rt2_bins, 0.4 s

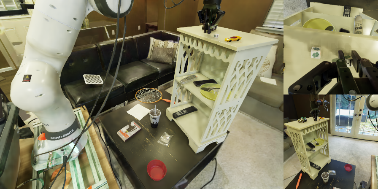R 744 -26 762, 12 -3 -99, 4 100 -2, 16. Camera 83 -496 912, 41 70 -59, 86 -51 -2

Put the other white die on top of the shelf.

0 128 128 128 128 128 129 254
